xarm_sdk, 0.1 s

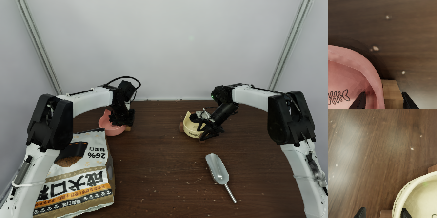R 428 -150 50, -16 61 -78, 98 21 -4, 43. L 511 184 38, 35 -2 -94, -9 -100 -1, 44. Camera -161 9 669, 78 0 -63, -1 -100 0
right.set_servo_cartesian([428.2, -150.2, 50.3, -177.3, -38.9, 100.7])
right.set_gripper_position(386)
left.set_servo_cartesian([511.2, 184.2, 37.5, -179.5, -20.4, -5.1])
left.set_gripper_position(394)

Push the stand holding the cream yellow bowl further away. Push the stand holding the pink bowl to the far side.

right.set_servo_cartesian([436.8, -162.5, 75.9, -179.6, -38.0, 102.0])
right.set_gripper_position(391)
left.set_servo_cartesian([507.5, 183.2, 66.4, -179.6, -20.9, -5.9])
left.set_gripper_position(392)
